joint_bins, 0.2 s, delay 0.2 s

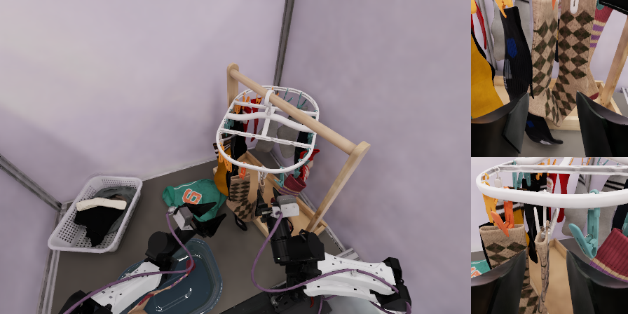R joints 56 33 32 43 64 -39, 230 -266 376, 94 -23 27, -24 -97 1, 43. L joints -48 100 52 69 25 -11, 284 -114 277, 26 -91 31, -96 -26 5, 54. Camera -59 -41 916, 63 -26 -73, -38 -92 0

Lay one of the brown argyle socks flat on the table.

128 128 128 128 128 128 129 126 141 142 135 131 123 194
